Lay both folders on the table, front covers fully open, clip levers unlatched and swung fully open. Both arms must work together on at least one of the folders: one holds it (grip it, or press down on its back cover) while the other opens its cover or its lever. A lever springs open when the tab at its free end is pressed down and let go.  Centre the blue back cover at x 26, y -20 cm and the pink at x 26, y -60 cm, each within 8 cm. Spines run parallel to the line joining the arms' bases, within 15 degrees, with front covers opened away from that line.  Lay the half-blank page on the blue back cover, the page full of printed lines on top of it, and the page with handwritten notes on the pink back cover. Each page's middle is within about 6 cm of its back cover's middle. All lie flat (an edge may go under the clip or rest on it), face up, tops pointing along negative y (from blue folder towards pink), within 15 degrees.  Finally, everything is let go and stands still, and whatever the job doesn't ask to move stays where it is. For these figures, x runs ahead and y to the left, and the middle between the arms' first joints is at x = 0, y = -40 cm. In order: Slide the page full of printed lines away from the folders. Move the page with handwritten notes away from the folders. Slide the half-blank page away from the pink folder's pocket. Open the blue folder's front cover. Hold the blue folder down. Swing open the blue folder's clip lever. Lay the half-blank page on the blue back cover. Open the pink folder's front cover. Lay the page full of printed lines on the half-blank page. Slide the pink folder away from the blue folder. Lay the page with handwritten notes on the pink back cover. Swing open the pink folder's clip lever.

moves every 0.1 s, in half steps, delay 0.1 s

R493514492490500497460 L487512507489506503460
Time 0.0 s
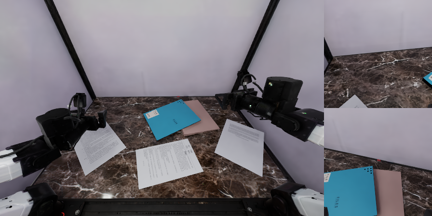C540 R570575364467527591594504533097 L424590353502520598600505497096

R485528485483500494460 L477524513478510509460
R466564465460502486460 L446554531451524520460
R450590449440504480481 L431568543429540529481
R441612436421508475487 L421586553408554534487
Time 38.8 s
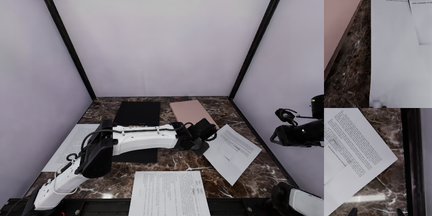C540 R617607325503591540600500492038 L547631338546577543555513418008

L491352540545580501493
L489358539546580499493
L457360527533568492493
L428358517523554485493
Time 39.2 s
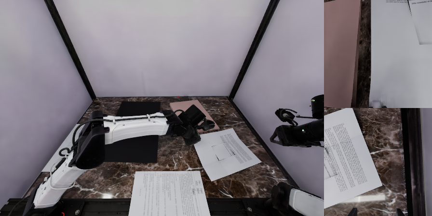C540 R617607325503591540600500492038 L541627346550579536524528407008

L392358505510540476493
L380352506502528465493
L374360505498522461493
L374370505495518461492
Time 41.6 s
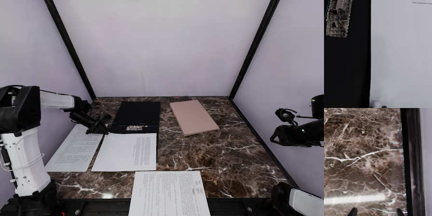C540 R617607325504591540600500491038 L422640360567574494504489401008

L505478547523502482493
L506472546523502485493
L505468543523502490492
L505464543522500491492
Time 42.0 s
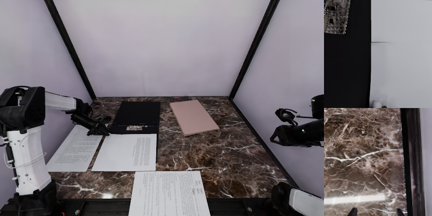C540 R617607325504591540600500491038 L422643361570572493502488401008

L504464540522500491492
L504462540521500490493
L504462540521500490492
L505462539520500492493
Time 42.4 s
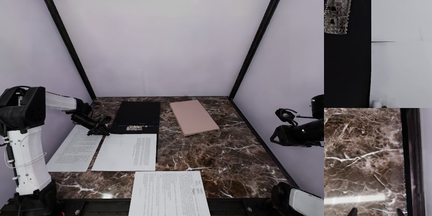C540 R617607325504591540600500491038 L422643361570571493502489401008

L505464534518500491493
L508470520513500493492
L507478508507500495492
L504482502
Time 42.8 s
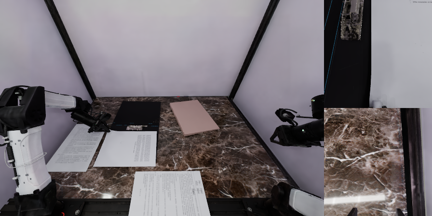C540 R617607325504591540600500491038 L422641366571570498501496400008

L502486501
L500488500
L500488500
L500490500
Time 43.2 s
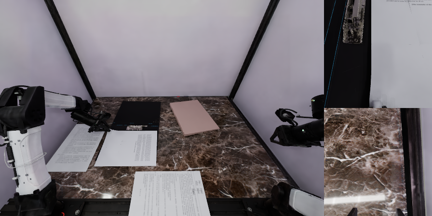C540 R617607325504591540600500491038 L423640366572569499502497400008

L501496498
hold
L500504496
L500504496
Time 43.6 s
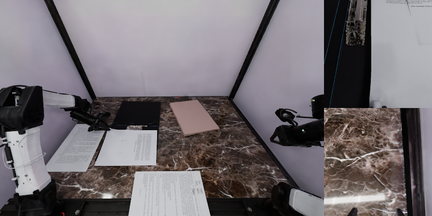C540 R617607325504591540600500491038 L423639366572569500501499400008

L500504496
L500504496
L500504496
L500504496
L500504496
L500504496
L500502496497500501540
L500500496498500499540
L502468496498500499540
L504436497500500500540
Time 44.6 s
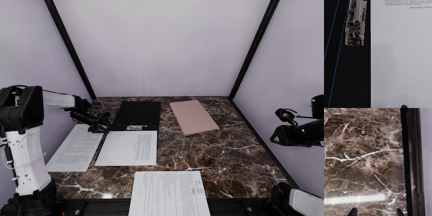C540 R617607325504591540600500491038 L423638366572569500501499400045

L540424501512498504535
L577420504525498508519
L626444500536496514500
L657474500543494518500
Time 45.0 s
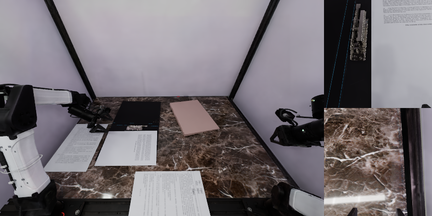C540 R617607325504591540600500491038 L429628364571570503501504400084

L662496514548486520500
L653500534554480521500
L653490552562474519500
L656482560568472517500
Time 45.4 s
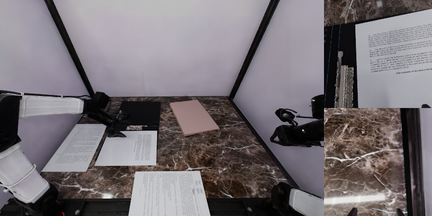C540 R617607325504591540600500491038 L457627356565575511494520402084

L657476559569472515500
L655470558570470513500
L654474559568470513500
L661476563568468513500
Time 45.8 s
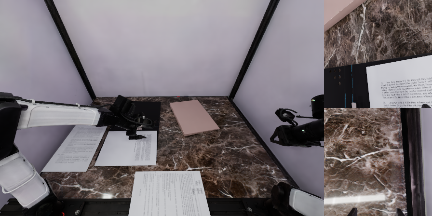C540 R617607325504591540600500491038 L483626355558575532491545411084

L666470563569470511500
L664462558570470509500
L659460553569472506500
L656460547568472508500
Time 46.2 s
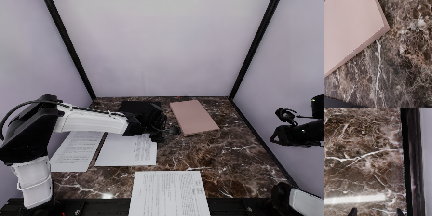C540 R617607325504591540600500491038 L510626356550569552488566425084

L658462543568474508500
L660464535569476511500
L649472530566476512500
L633480526562476516500
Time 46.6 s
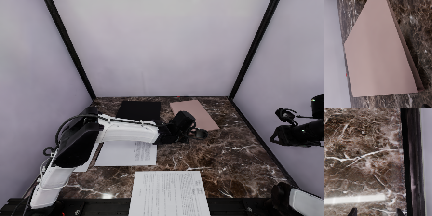C540 R617607325504591540600500491038 L538622357546553572488583446084

L582508529546478515500
L540530532534480513500
L498552535521482511500
L488556537518484505500
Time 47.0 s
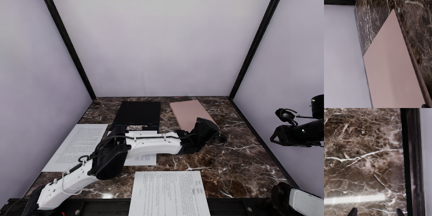C540 R617607325504591540600500491038 L555624358541541581484591463084

L489548535514486498500
L490538533513486493500
L490530528511486492500
L491528522511486492500
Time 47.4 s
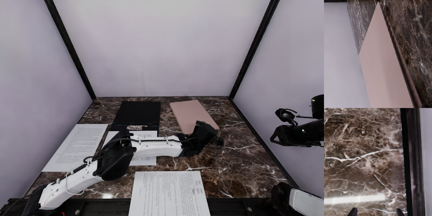C540 R617607325504591540600500491038 L555630360539540583480591465084

L492522520510488494500
L491518518510488494500
L491516518510488494500
L491516518510488494500
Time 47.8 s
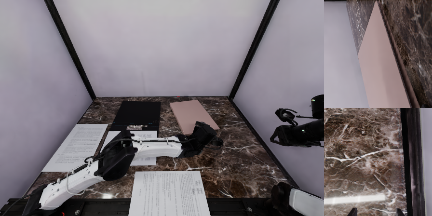C540 R617607325504591540600500491038 L555632360539540583481592465084

L491516518510488494500
L489518517509488496500
L490518515507490495500
L492510512506492497500
